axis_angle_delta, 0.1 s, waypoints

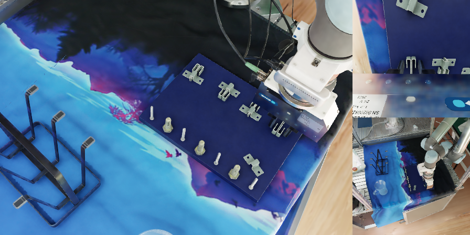R 254 328 32, 0 0 -100, 11 -99 0, 29. Camera 704 390 725, -39 -30 -87, -68 73 5

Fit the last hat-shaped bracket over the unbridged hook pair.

position: 0.1 0.0 1.6; rotation: -0.10 0.21 0.97 0.7; gripper: 2.7
